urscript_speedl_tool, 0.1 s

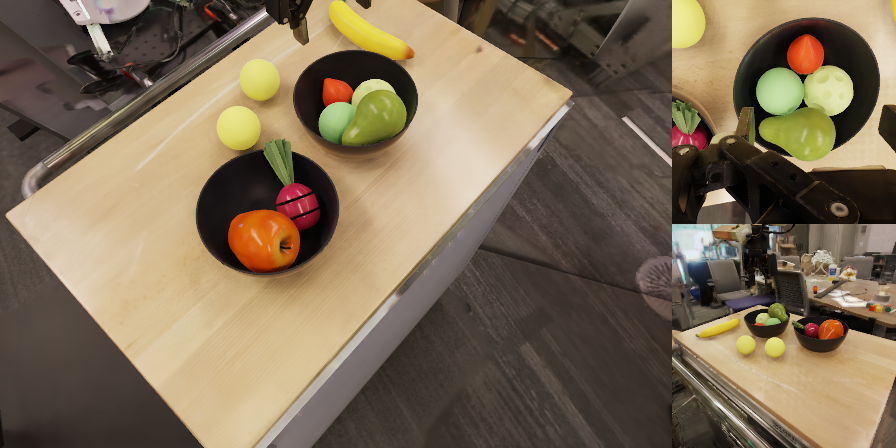R -3 384 456, 2 100 1, 78 -3 62, 87. Camera 557, 0 89 45, 100 0 0

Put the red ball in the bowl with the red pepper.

speedl(in_tool([-0.004, 0.000, 0.000, 0.02, 0.01, -0.03]), a=5)
rq_move(0)
